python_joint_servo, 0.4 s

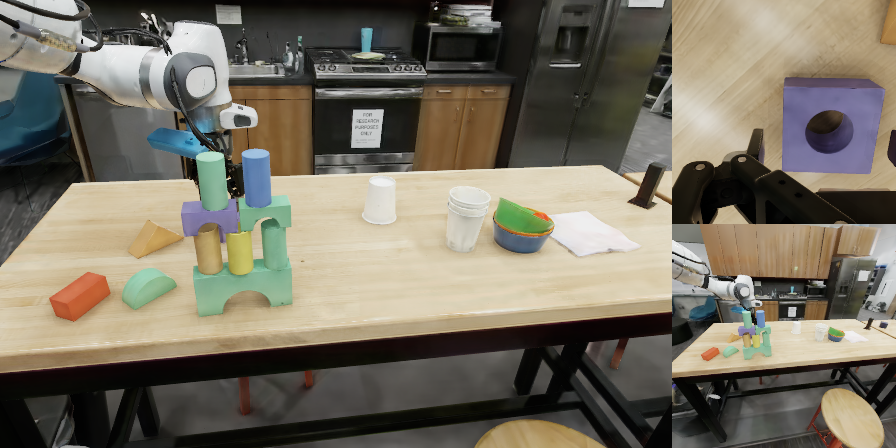R joints -6 42 -10 -73 6 116 10, 720 -180 64, -1 -3 -100, 46 89 -3, 87. Camera -56 -476 487, 87 7 -50, 9 -100 3
arm.servo_j([-0.113, 0.733, -0.178, -1.280, 0.107, 2.018, 0.183])
arm.gripper.move(0.087)

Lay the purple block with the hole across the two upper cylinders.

arm.servo_j([-0.128, 0.776, -0.161, -1.251, 0.135, 2.031, 0.169])
